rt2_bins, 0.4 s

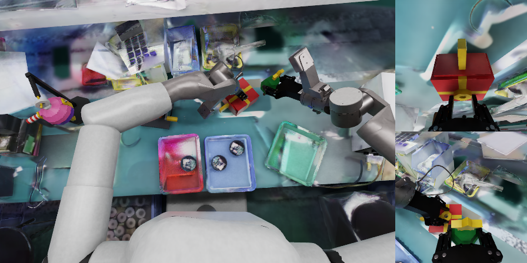R 495 -227 182, 60 47 -65, 61 -79 0, 50. L 513 -138 82, 29 -39 -88, 80 60 0, 36. Camera 138 3 855, 27 4 -96, 1 -100 -4

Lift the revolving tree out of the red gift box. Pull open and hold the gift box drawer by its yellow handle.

0 128 128 128 128 128 128 229 129 127 130 127 127 129 81
